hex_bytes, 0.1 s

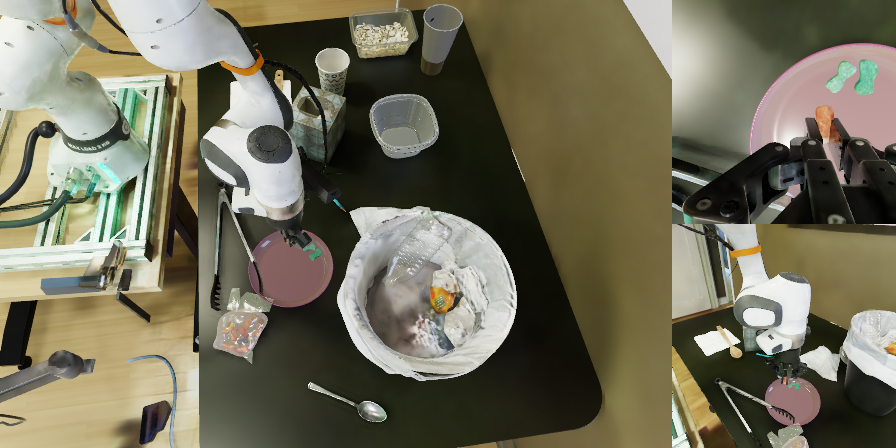R -104 930 439, 0 100 1, 67 0 -74, 14. Camera 994, 0 89 45, 100 0 0

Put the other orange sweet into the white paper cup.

800800800800800800FF6
